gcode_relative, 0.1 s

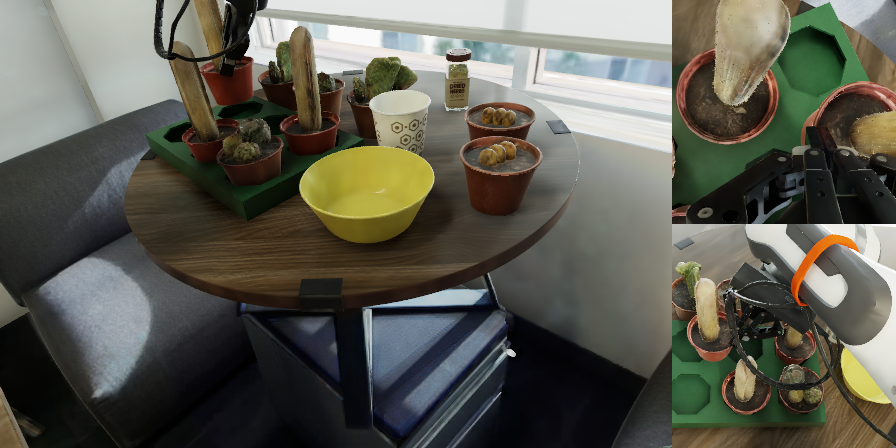R 626 124 151, -25 39 -88, 52 83 22, 5. Camera 229 -578 379, 52 62 -59, 71 -70 -11

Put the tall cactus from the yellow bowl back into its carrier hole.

G91 G1 X1.9 Y5.4 Z-4.3 A0.0 B0.0 C0.0 S0.4
